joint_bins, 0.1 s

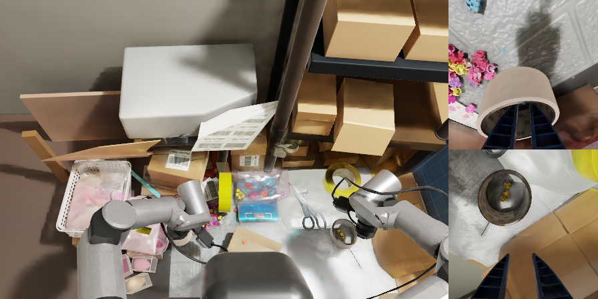R joints -59 -80 74 -93 107 -72 68, 344 -458 133, -2 -27 -96, 83 -54 13, 30. L joints -77 32 -98 -75 -107 -70 -35, 378 156 30, 2 26 -96, -83 54 13, 15. Camera 0 25 1307, 47 -2 -88, -2 -100 2

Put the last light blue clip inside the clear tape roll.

128 128 128 128 128 128 128 75 128 128 128 128 128 128 128 34
